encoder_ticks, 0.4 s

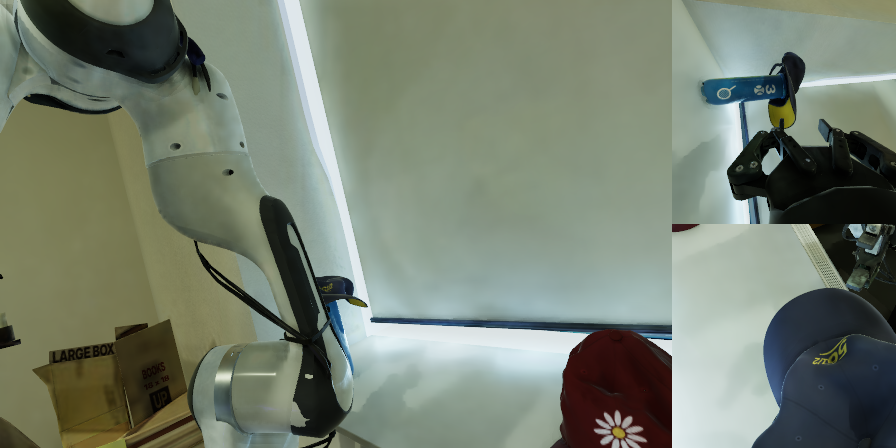R joints -26 33 12 -150 143 76 -94, 562 46 193, 89 35 29, -25 -17 95, 62. Camera 45 -457 344, 79 61 2, 59 -76 -25
1752,2420,2190,344,3670,2910,984,62

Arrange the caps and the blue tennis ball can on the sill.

1753,2420,2190,351,3669,2915,986,61
